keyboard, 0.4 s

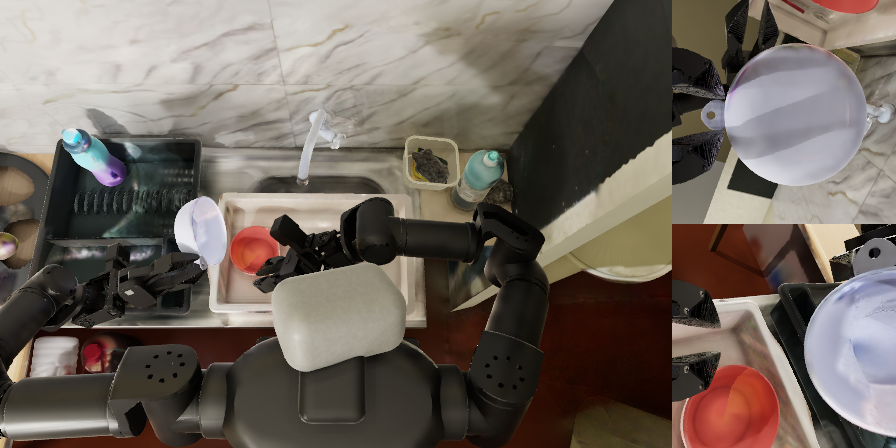R -193 1098 227, -75 65 -6, 23 36 91, 23. L -295 965 232, 93 -15 33, -26 -91 32, 32. Camera 1215, -1 95 31, 100 1 0

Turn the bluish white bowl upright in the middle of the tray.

R> r9 s10 k13 e8 j5 L> x12
